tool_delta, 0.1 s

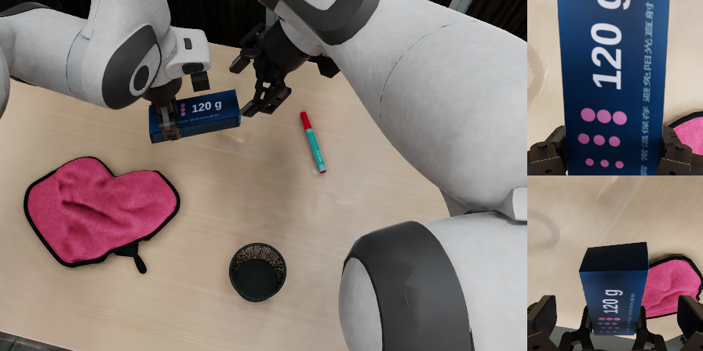R -40 643 460, -62 78 -12, 22 2 -98, 85. L -167 697 434, 0 100 0, 21 0 -98, 51. Camera 822, 0 91 42, 100 0 0

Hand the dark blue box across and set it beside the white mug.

R504495505498498502501 L502498502500500500460
